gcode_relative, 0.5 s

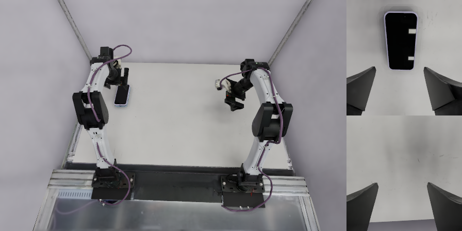R 383 -269 137, 4 39 -92, 100 -10 0, 90. L 481 343 117, 40 0 -92, -1 -100 -1, 89. Camera -168 14 949, 49 2 -87, 3 -100 0

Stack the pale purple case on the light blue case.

T1 G91 G1 X0.0 Y0.0 Z0.0 A0.0 B0.0 C0.0 S90.0
T2 G91 G1 X0.4 Y0.0 Z-0.7 A0.0 B0.0 C0.0 S90.0
